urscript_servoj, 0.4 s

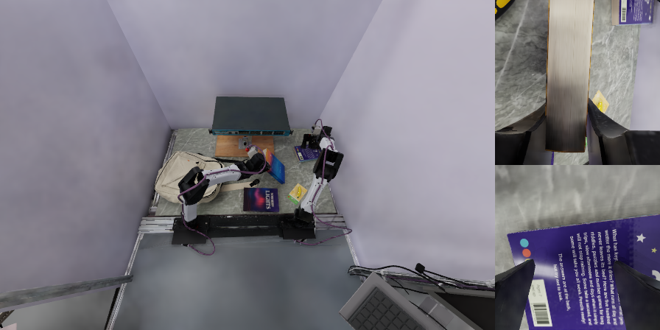R joints -22 131 104 -28 -21 -15, 523 -462 58, 63 14 -77, 4 -99 -14, 79. L joints -57 108 78 -6 -15 -68, 299 -138 149, 63 -52 -58, 4 -72 69, 26. Camera -180 12 975, 51 -3 -86, -2 -100 3
servoj([-0.3921, 2.2817, 1.8082, -0.4949, -0.3710, -0.2635]) # right
rq_move(25) # right
servoj([-0.9969, 1.8857, 1.3542, -0.1087, -0.2573, -1.1945]) # left
rq_move(178) # left

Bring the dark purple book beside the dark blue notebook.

servoj([-0.3329, 2.5522, 2.2517, -0.6630, -0.2977, -0.3438]) # right
rq_move(23) # right
servoj([-1.0386, 1.7826, 1.4101, -0.2428, -0.2298, -1.0005]) # left
rq_move(255) # left
